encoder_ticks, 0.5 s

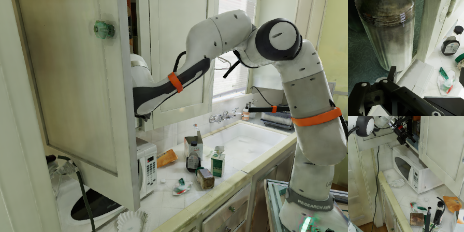R joints -13 23 35 -94 -61 90 -60, 644 -18 423, 9 -77 -63, -100 -10 -3, 83. Camera 251 682 684, 30 -91 -30, -95 -31 0
1903,2304,2449,982,1350,3073,1370,83

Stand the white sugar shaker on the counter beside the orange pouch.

1977,2439,2420,1197,1286,2984,1296,84
